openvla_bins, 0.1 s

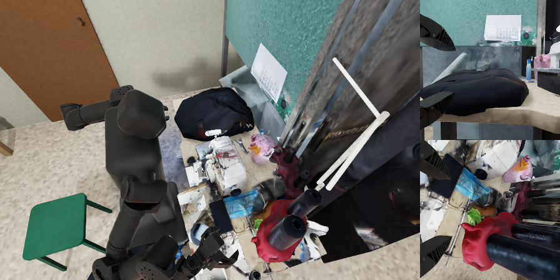R 74 380 818, 62 -7 78, 64 62 -46, 94. L -260 -170 1342, 98 -13 15, -4 58 81, 74. Camera 1079, 0 -58 -81

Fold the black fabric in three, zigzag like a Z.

128 128 128 128 128 128 255 128 136 137 128 128 130 203
